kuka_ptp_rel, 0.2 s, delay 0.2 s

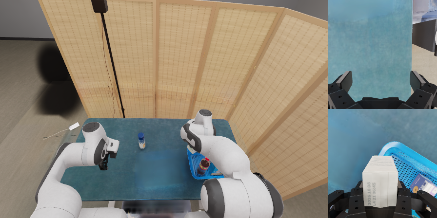R joints -3 -8 4 -137 1 129 -80, 473 -238 232, -1 1 -100, 57 -82 -1, 37. L joints 3 -47 5 -159 4 111 50, 297 292 298, 0 0 -100, -100 0 0, 85. Camera -85 -13 1155, 69 0 -72, 3 -100 3

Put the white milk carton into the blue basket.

R: PTP_REL {A1 -1.49, A2 1.67, A3 -0.75, A4 -0.93, A5 -0.49, A6 2.74, A7 5.46}
R: GRIP(0.2)
